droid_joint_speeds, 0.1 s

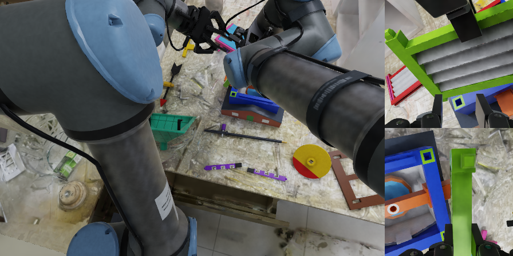R joints -56 -115 -101 -36 101 -129, 606 47 251, 16 33 -93, 25 90 36, 17. L joints -73 -118 -101 -59 43 142, 652 117 240, 12 -72 -68, -81 33 -49, 32. Camera 91 7 885, 36 21 -91, 23 -96 -13

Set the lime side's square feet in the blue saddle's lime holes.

[0.03, -0.04, 0.13, -0.23, -0.07, -0.11, 1.00, 0.09, -0.02, -0.03, -0.04, 0.00, 0.13, 0.63]
